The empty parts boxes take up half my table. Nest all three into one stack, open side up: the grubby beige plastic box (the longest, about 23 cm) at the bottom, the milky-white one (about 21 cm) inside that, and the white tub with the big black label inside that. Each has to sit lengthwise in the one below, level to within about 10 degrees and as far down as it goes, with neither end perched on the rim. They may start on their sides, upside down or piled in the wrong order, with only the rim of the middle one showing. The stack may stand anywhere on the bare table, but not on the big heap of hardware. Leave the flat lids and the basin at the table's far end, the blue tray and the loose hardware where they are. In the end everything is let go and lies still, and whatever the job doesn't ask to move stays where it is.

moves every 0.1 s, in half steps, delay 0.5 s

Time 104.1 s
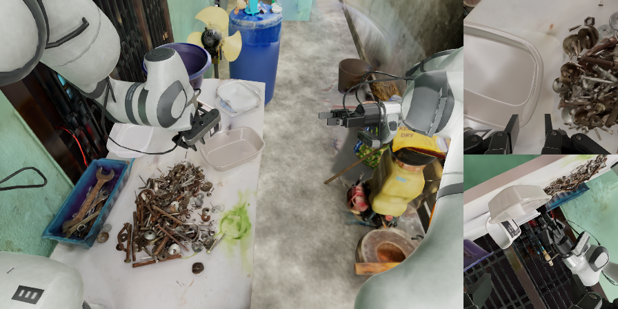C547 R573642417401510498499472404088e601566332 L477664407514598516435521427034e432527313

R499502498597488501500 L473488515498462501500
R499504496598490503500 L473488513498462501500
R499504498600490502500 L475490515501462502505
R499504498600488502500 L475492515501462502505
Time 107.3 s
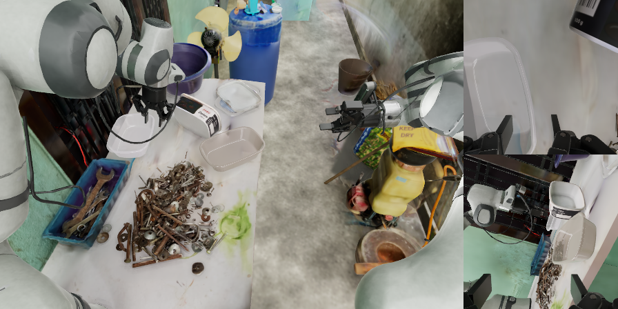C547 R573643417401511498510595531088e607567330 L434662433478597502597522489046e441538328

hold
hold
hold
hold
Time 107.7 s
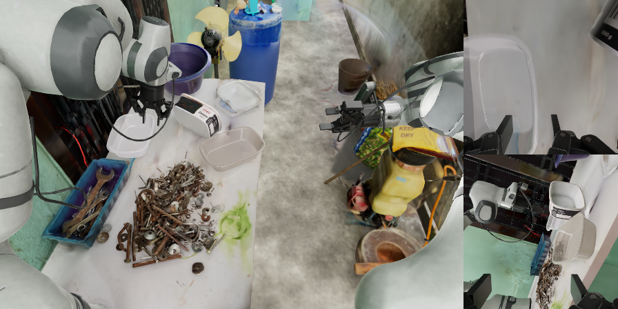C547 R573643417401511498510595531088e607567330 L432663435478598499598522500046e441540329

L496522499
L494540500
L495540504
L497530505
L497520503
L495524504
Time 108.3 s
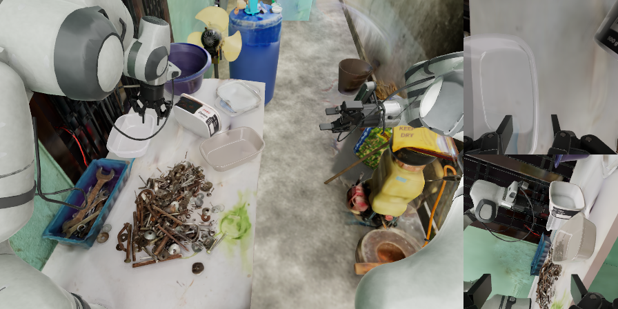C547 R573643417401511498510595531088e607567330 L432663434478598499598522501046e441541331

L497520503
L501512502
L499510503
L497516503
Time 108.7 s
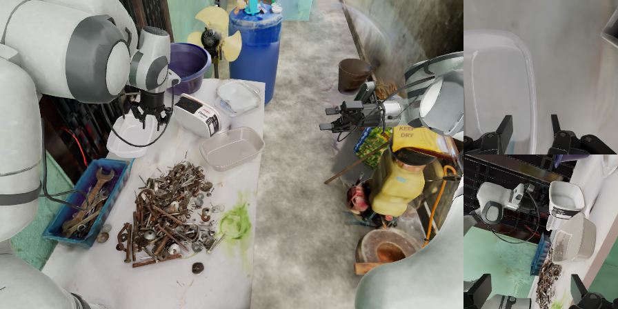C547 R573643417401511498510595531088e607567330 L431670435478598499598522501046e442544333

L497516503
L499512503
L501510502
L501508502500502500460
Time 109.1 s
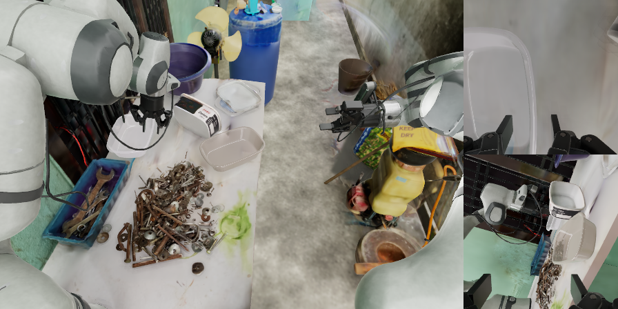C547 R573643417401511498510595531088e607567330 L430674435478598499598522501046e442545334

L501506502500502500460
L501502502500500500460
L499500503500500500467
L499500503500500500477
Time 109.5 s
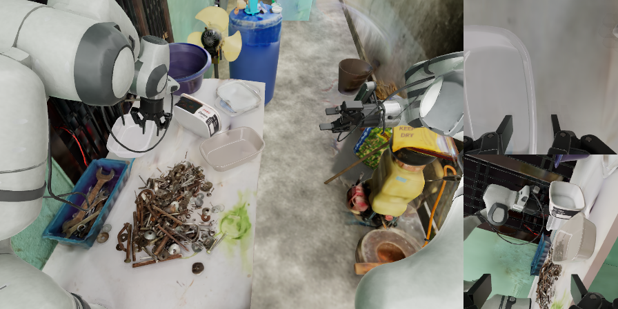C547 R573643417401511498510595531088e607567330 L430676435478598499598522501046e442546335

L501500502500500500487
L500502500500500500490
L500502500500500500490
L510470492500502500490
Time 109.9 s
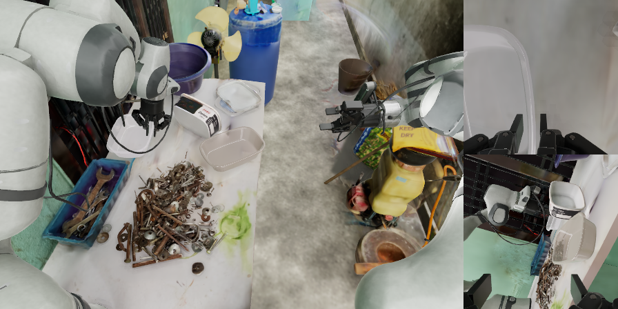C547 R573643417401511498510595531088e607567330 L430677435478598499598522500013e442547335

L520440485500506500490
L535414465500516500490
L542416450500522500490
L552434440500526500490
L559442436500530500490
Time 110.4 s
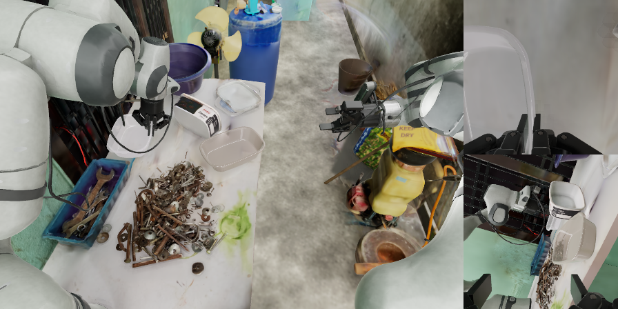C547 R573643417401511498510595531088e607567330 L430676435478598499598522500010e442544333

L556456441500526500490
L548468448500520500490
L542478456500520500490
L527488472500512500490
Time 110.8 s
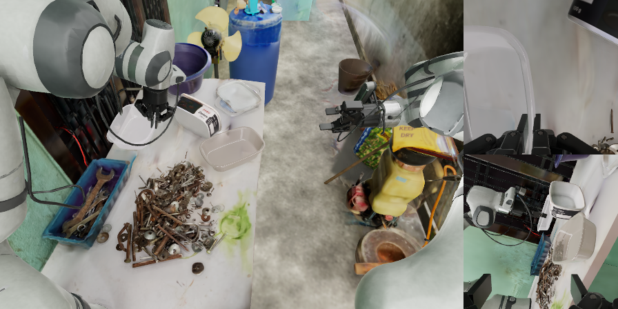C547 R573643417401511498510595531088e607567330 L440659427478598503596522485010e440535323

L530484469502512499490
L536482463502516499490
L555476450502520499490
L531484466500512500490
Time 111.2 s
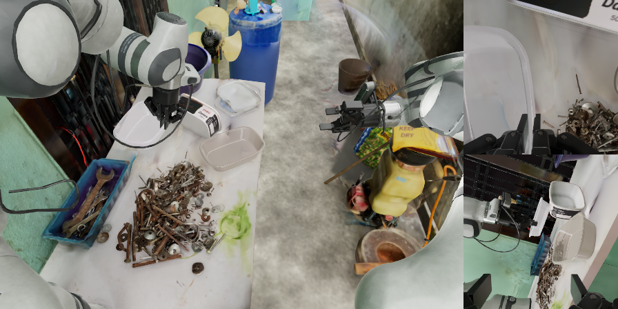C547 R573643417401511498510595531088e607567330 L451652416479598506592522468010e438527312

L530492477500510500490
L546494474500516500490
L566490463500522500490
L563492468500520500490
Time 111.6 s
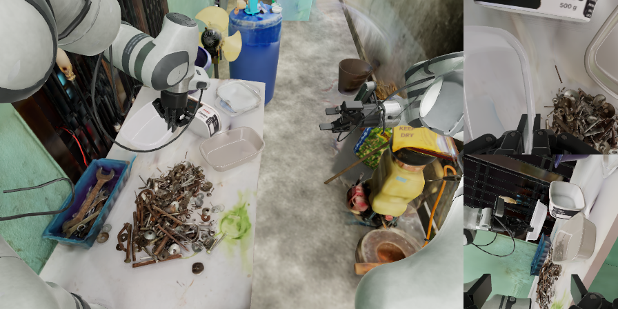C547 R573643417401511498510595531088e607567330 L460648409480598509588522457010e437524307

L558496478500518500490
L564498478500520500490
L542500486500512500490
L539500491500510500490
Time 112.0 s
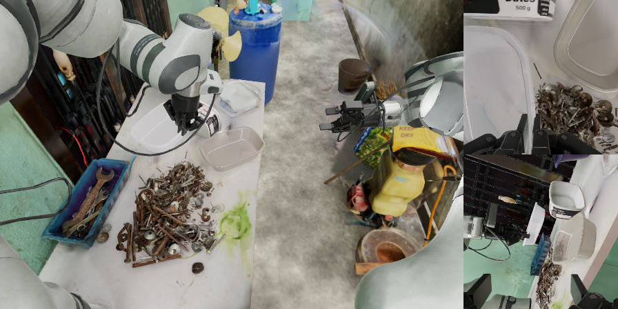C547 R573643417401511498510595531088e607567330 L470646403481598511582522447010e437523303

L549502490500516500490
L576502481500522500490
L542504488500512500490
L534510506500510500490
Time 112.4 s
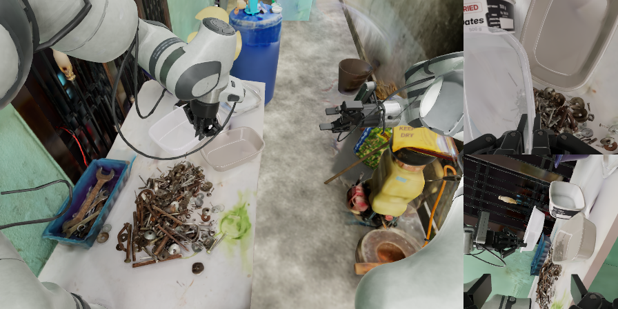C547 R573643417401511498510595531088e607567330 L482646399483598514575522438010e439523301

L546518512500518500490
L570524506499520498490
L556526511500516500490
L534518518500514500490
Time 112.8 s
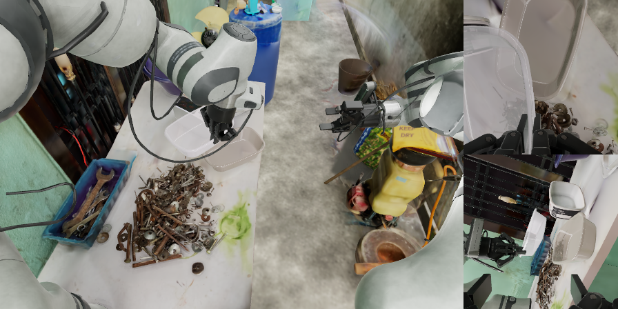C547 R573643417401511498510595531088e607567330 L494646396484598515567522429010e443524302

L527518518500512500490
L525516513499510498490
L520512510501506497490
L515508506502504499490
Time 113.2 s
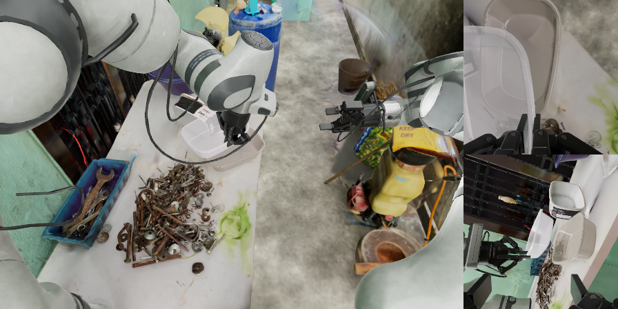C547 R573643417401511498510595531088e607567330 L504651398486598517558522421010e447527306

L512506504500504500490
L513506506500504500490
L511506507500504500490
L512508504500504500490
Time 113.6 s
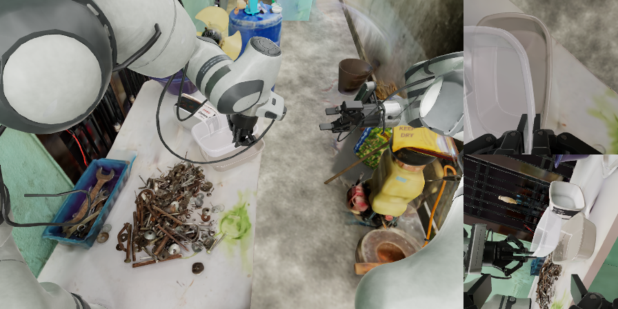C547 R573643417401511498510595531088e607567330 L509654401488598518552522417010e451530309

L512506504500506500490
L508504506
hold
hold
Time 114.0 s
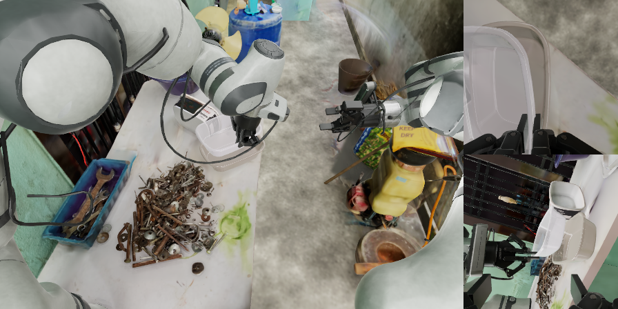C547 R573643417401511498510595531088e607567330 L512656402488598519550522416010e453531311

hold
hold
L502522499
L504540501
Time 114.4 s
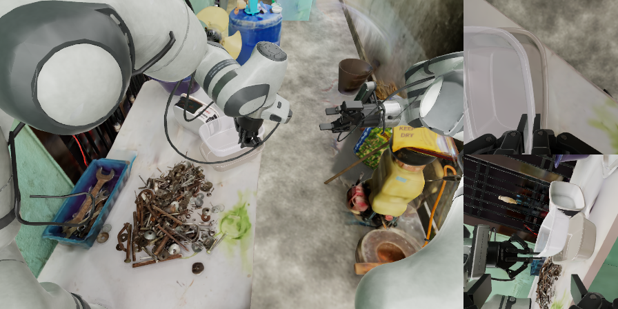C547 R573643417401511498510595531088e607567330 L513657403489598519548522415010e454533312

L504538501
L503526503
L501516502503500501490
L501524502
L503522501
L501514502
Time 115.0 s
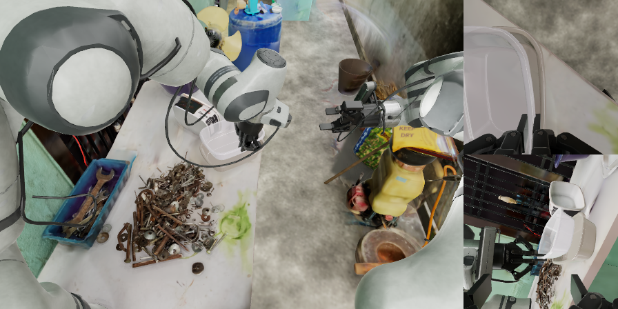C547 R573643417401511498510595531088e607567330 L514664402489598519547522415010e455534314

L499510503
L500516500
L500516500
L500510500
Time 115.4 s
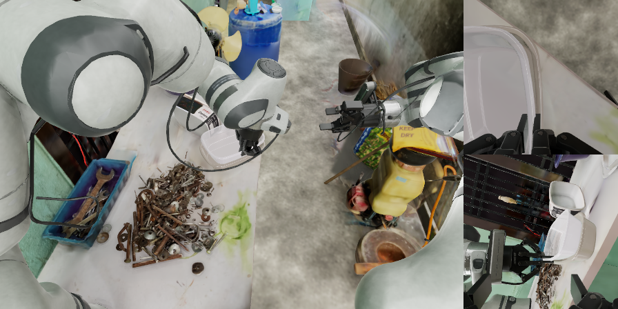C547 R573643417401511498510595531088e607567330 L514668402489597519547522415010e457536315

L500506500
L500506500501500502522
L500506500500500500522
L501502502500500500521
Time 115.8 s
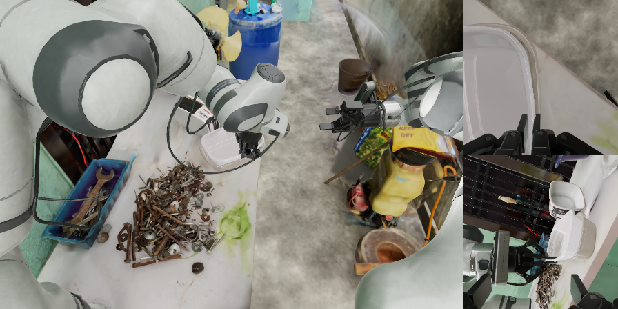C547 R573643417401511498510595531088e607567330 L514670403489597519547522415010e458538316

L501500502500500500512
hold
hold
hold
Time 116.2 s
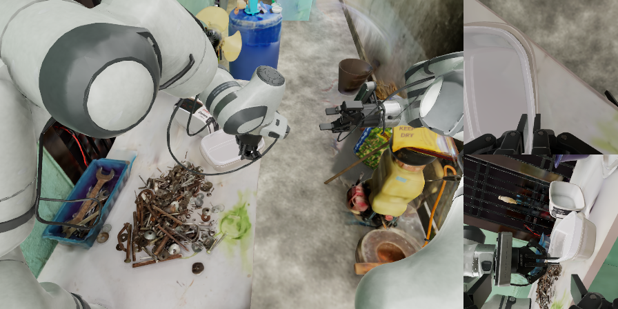C547 R573643417401511498510595531088e607567330 L514671402488597519547523415020e458538317

L496470495
L493440492
L492446490
L477460482500500500507
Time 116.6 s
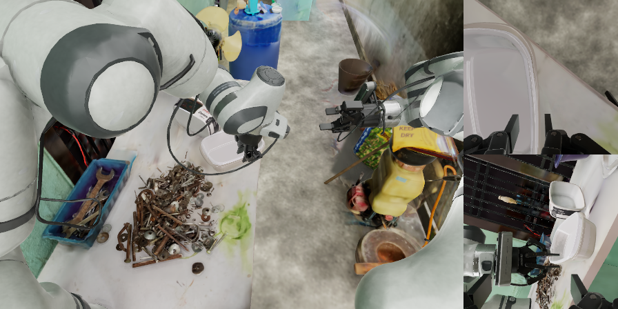C547 R573643417401511498510595531088e607567330 L514671403488597519547523415032e458537316

L462470481500500500507
L463462485500500500505
R473502513500500500491 L458462482500500500510
R446502529499500498491 L455476479500500500510
R429504539499500498493 L444472477499502498509
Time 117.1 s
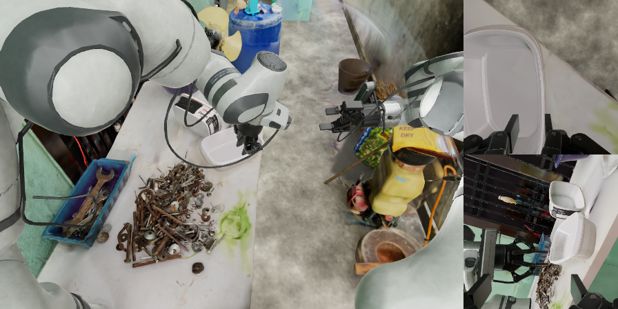C547 R573643417401511498510595531088e607567330 L512662401488597519547523415034e454533312

R456502525 L460474486
R467500522501502502492 L463478483500500500509
R459500529499502503492 L459480480500500500509
R434504537498500501494 L444466477502500499506
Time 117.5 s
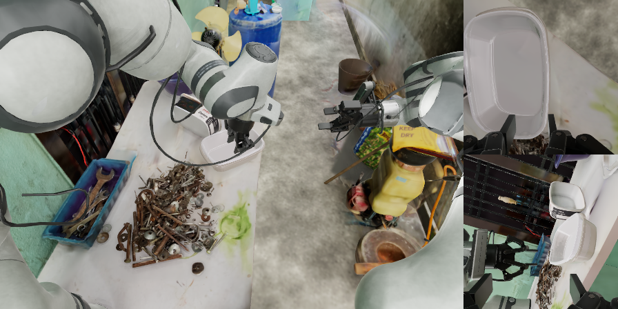C547 R568643420401511498510595531079e605567331 L504655397487597519547523415048e448528307

R452504527 L459472484
R464500525500502500491 L463480485500500500509
R461498530500502500491 L458480482499500503509
R437502538500500500493 L442466477500500500507
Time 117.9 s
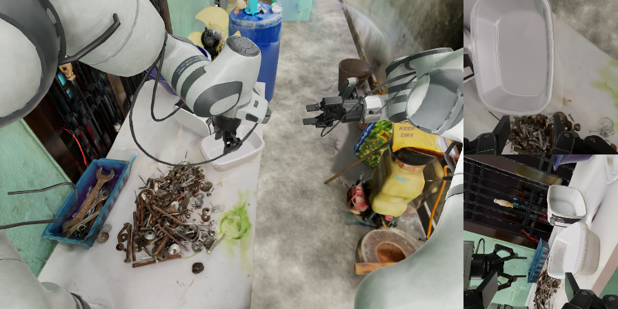C547 R559643425401511498510595531071e601568333 L495650394488597519547522415058e441523301

R450504527 L460472482
R462502525498502501491 L463480483500502500510
R461498528498502501491 L459480484500500500509
R437502538498500501493 L442466479500500500506
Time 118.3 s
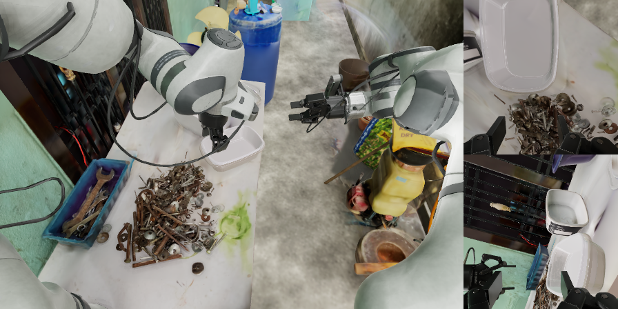C547 R548644430401512499511595531062e597570335 L486644391488597519547522415067e435520294

R450506527 L458474482
R461504523500502500494 L467482484501500502510
R460500524501502502494 L465482484501500502510
R432502529 L449472481502500499506
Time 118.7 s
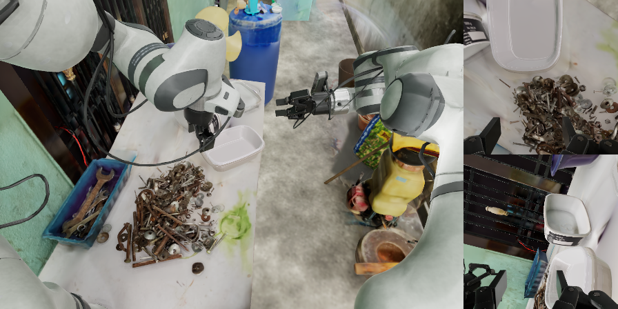C547 R538644436401513499512595530053e593573338 L477639388488597519547522415077e428518287

R448508522 L463478485
R460506518 L480492490
R459502516 L490496495
R432510518498500501500 L483490493
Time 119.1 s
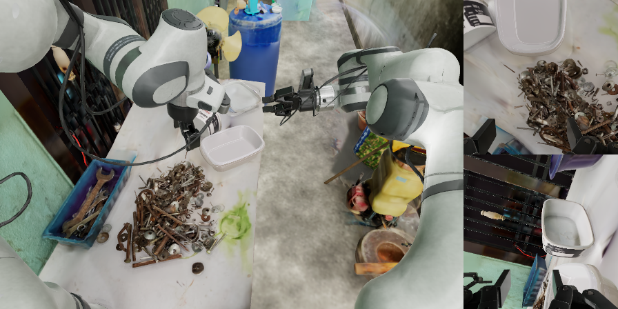C547 R527645441401513499512595530047e588577340 L469634385488597519547523415087e422517280

R446510516 L484490495
R465504514 L492496496
R475500513
R461506511
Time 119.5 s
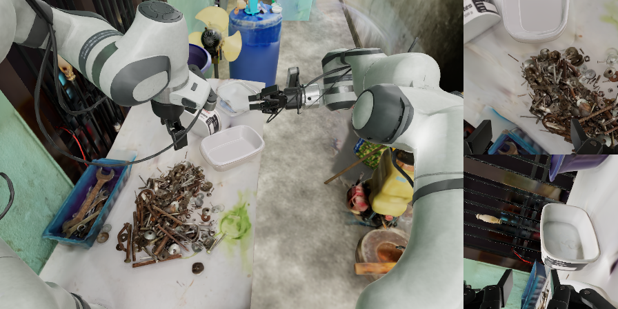C547 R516646445401513499512595530046e584580341 L464631383489597520547523415086e417517274

R460508513
R474502511500502500500
R490498508
R489500506
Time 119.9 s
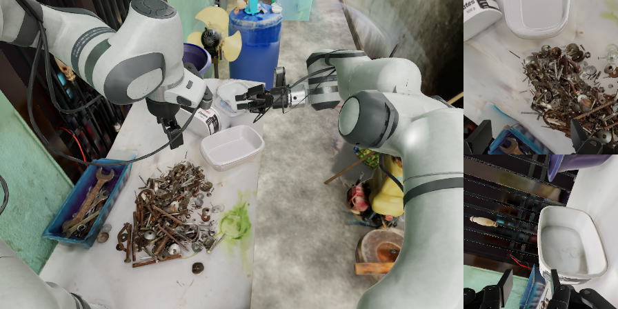C547 R506648447401513498512595529047e579584343 L462629382489597520547523415086e416517272

R487500504
R485502507
R485500507
R488500508
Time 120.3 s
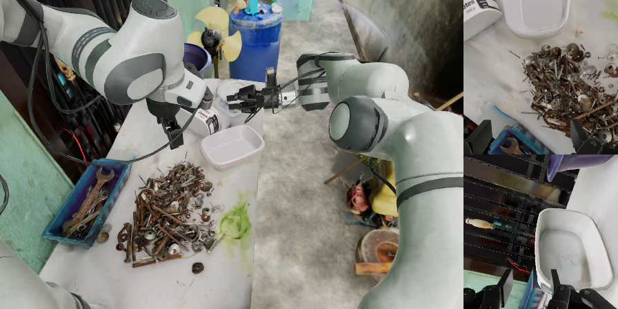C547 R499650448401514499513595529047e576587343 L462629382489597520547523415086e416517272

R489500506
R495500504
hold
R503498503
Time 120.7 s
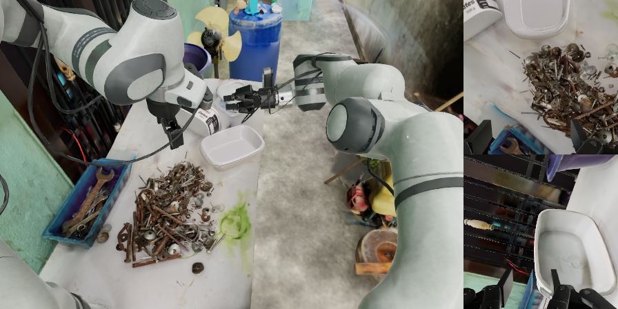C547 R497650449401514499513595529047e575588343 L462629382489597520547523415086e416517272

R503498503
R501498504
hold
hold
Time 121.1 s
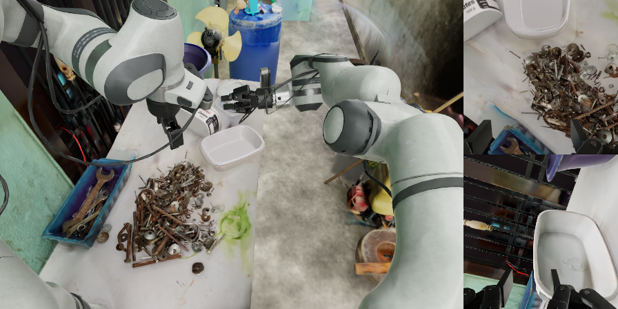C547 R495650449401514499513595529047e574589344 L462629382489597520547523415086e416517272

hold
hold
R471502501497500499500
R442506503
R441508505
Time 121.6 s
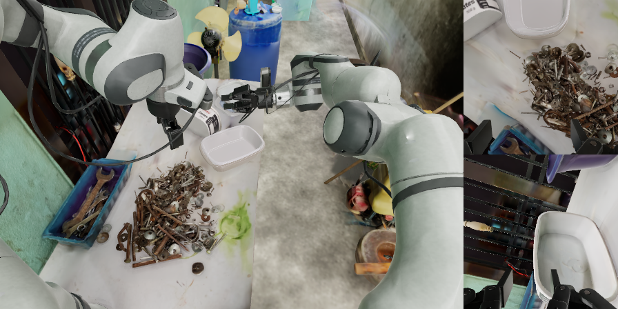C547 R495650450401514499513595529047e574590344 L462629382489597520547523415086e416517272

R453508505497500499500
R470502506
R467504503
R473506501
R480502503
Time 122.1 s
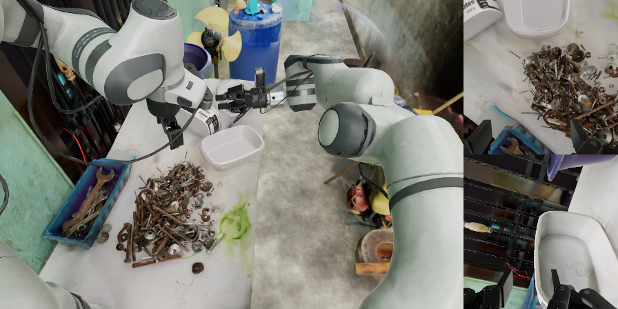C547 R486651449401514498513595528047e571592344 L462629382489597520547523415086e416517272

R486502503
R482504502
R480504503
R486502503
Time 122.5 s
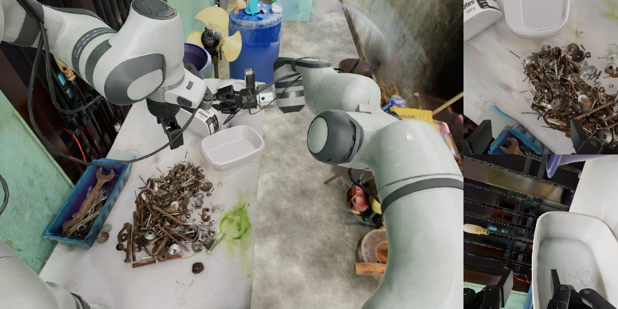C547 R479652450401514498513595527047e567595344 L462629382489597520547523415086e416517272

R488502502
R485504501
R487502500
R492502501499502498460
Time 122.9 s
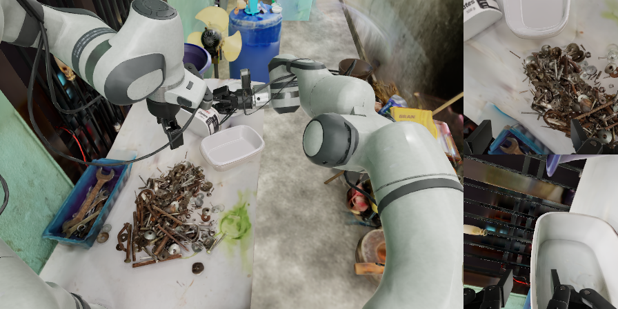C547 R476652450401514498513595527047e565597344 L462629382489597520547523415086e416517272

R499500503500502500460
R500500500500500500460
R502500499500500500467
R502500499500500500477
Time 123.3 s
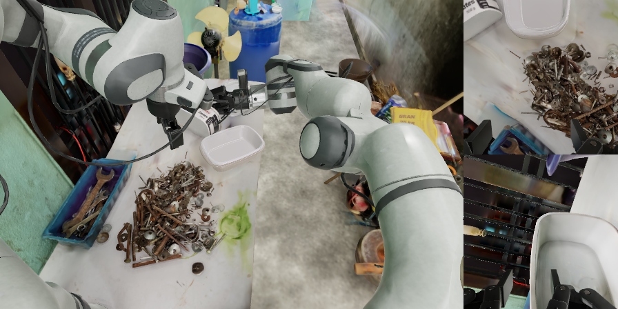C547 R474653450401514498513595527047e564598343 L462629382489597520547523415086e416517272

R500500500500500500487
R500500500500500500493
R500500500500500500493
R500500500500500500493
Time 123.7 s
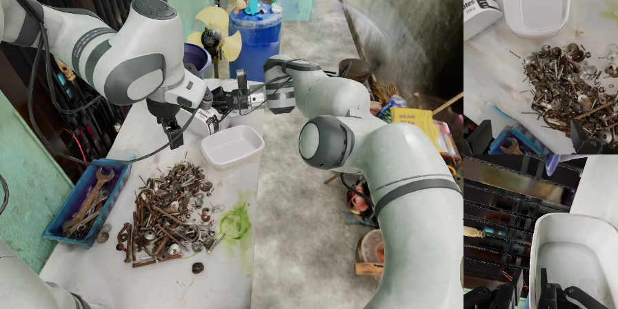C547 R474653450401514499513595527014e564598343 L462629382489597520547523415086e416517272

hold
R499468498
R498438494
R501422489508494499493
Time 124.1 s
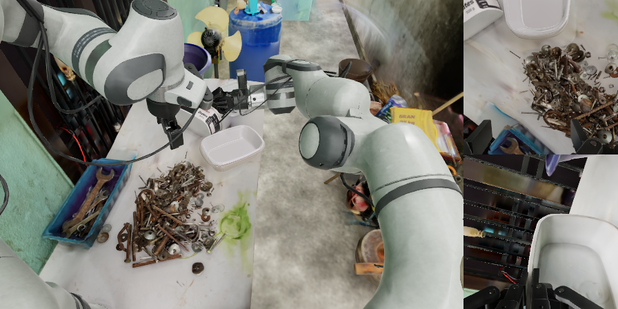C547 R474653450401514499513595527007e564595343 L462629382489597520547523415086e416517272

R504434486516490499493
R508452478523486499493
R511454475527482499493
R520462470531480498493
R525476468531480498493
R536498463531480498493
